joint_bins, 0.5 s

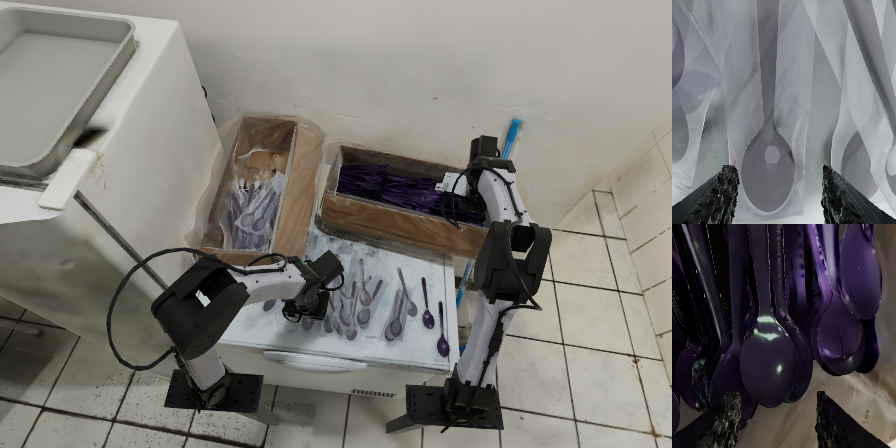R joints -5 127 109 -50 15 -77, 511 -361 145, 32 -29 -90, 86 -30 40, 40. L joints -44 101 50 -36 1 -38, 201 72 40, 2 -5 -100, -11 -99 5, 43. Camera -97 2 984, 52 2 -86, 6 -100 1

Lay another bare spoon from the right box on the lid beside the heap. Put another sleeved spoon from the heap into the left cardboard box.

128 129 128 128 128 128 111 128 129 128 128 128 127 116
